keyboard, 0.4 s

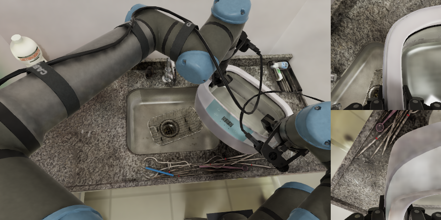R 360 551 206, 28 92 27, -67 -1 74, 26. L 181 551 404, 14 98 13, 67 0 -75, 25. Camera 760, 4 89 46, 100 -5 0

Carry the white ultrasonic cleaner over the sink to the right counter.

R> d57 f6 w17 l1 x25 L> d58 f6 w17 x25
